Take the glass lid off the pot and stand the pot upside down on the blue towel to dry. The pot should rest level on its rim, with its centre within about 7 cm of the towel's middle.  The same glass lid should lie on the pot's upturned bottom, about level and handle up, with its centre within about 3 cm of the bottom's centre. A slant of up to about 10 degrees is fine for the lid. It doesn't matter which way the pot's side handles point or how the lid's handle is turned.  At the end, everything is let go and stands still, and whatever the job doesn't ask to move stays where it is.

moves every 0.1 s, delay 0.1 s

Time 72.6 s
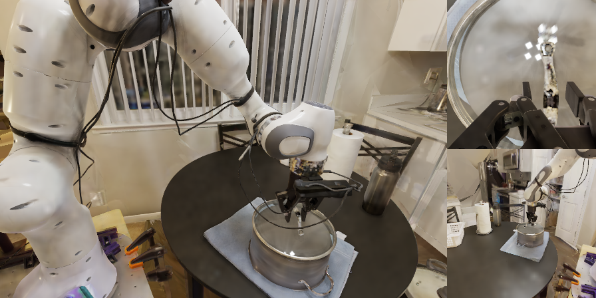C525 R557618376500600500401500490048e460487353

R499494503
R499494501
R499495500
R498495500
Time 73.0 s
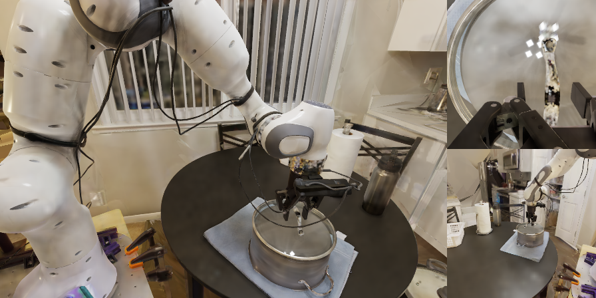C525 R557617377500600500401500489055e460487354

R498496500
R497498500
R496499499
R496500499
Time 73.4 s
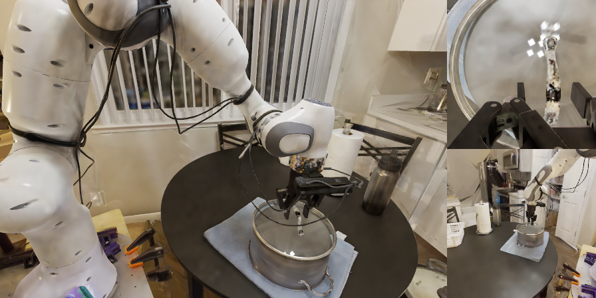C525 R557616377501600500401501489055e459487353

R496488499
R497476499
R495456499500500500534
R494441497500500500534
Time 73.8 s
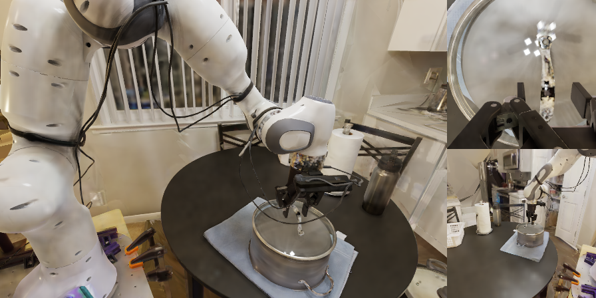C525 R556613377499600500401499490056e457486353

R489433495499500499532
R484431491499500499522
R477435488498500499513
R471439486
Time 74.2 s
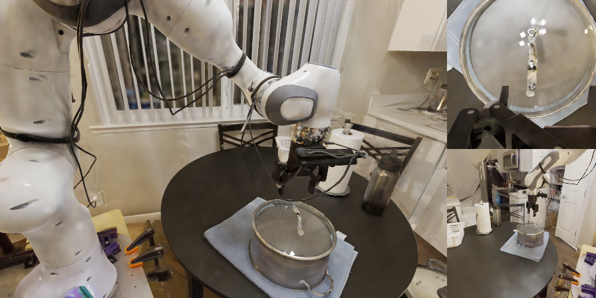C525 R553594377499600502401500489087e448480349

R477461488
R484480491
R492497493
R497506494
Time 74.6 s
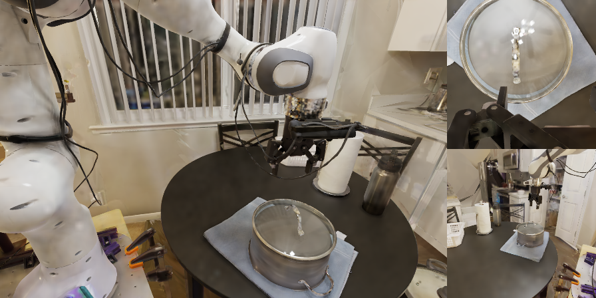C525 R548579375500600502401500489089e437476345

R499508495
R501506496
R503504497
R504502499
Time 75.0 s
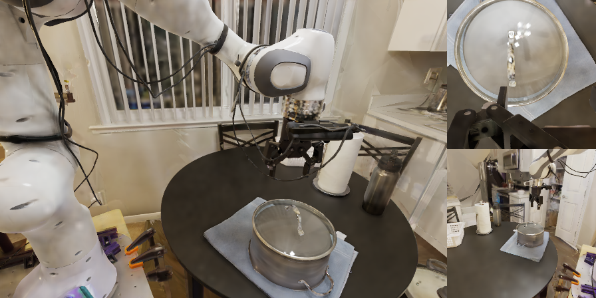C525 R546581374499600500401499489089e437475344

R504501500
R504501501
R504501501
R503502501
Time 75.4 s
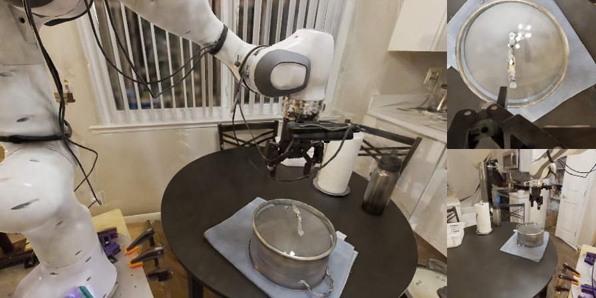C525 R546581374500600500401500489089e437475344

R502502501
hold
hold
hold
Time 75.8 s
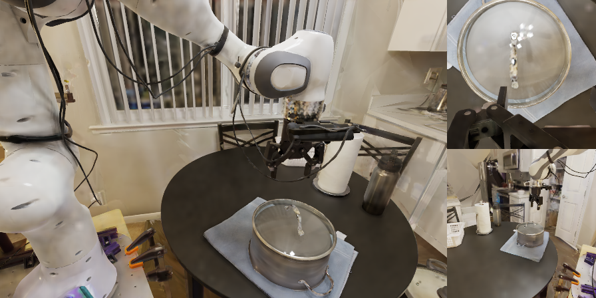C525 R547581374500600500401500489089e437476345

hold
hold
hold
hold
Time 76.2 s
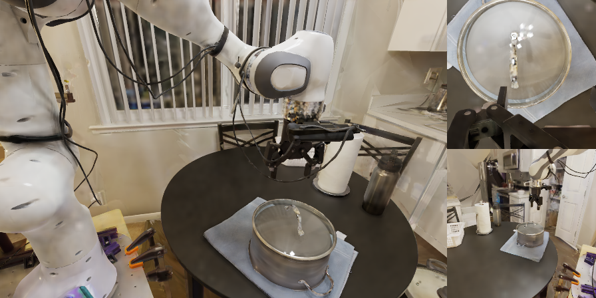C525 R547581374500600500401500489089e437476345

hold
hold
hold
hold
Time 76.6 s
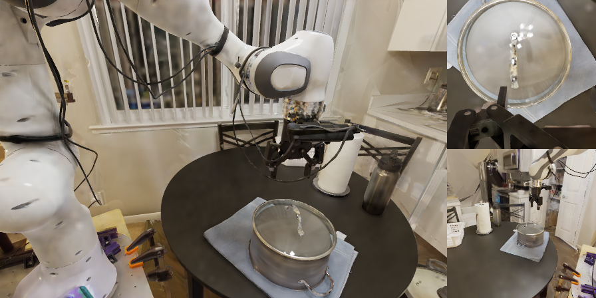C525 R547581374500600500401500489089e437476345

hold
hold
hold
hold
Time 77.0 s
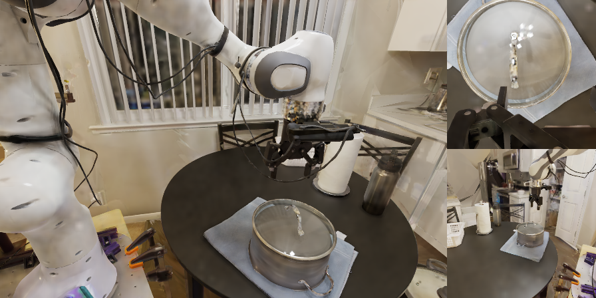C525 R547581374500600500401500489089e437476345

done
